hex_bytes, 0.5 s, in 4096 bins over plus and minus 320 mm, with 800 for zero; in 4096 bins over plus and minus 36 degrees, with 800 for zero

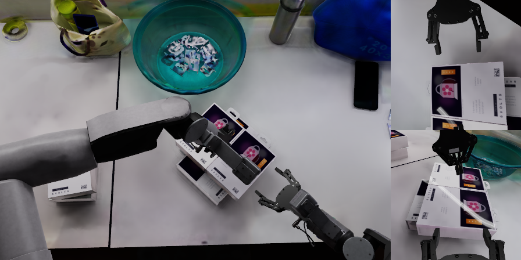R 193 890 155, -61 44 66, 68 -15 72, 70. L 83 863 250, 41 91 8, -63 35 -69, 0. Camera 1021, 0 95 32, 100 0 0

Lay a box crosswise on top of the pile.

85680E7D8800800800009800800800800800800FFF
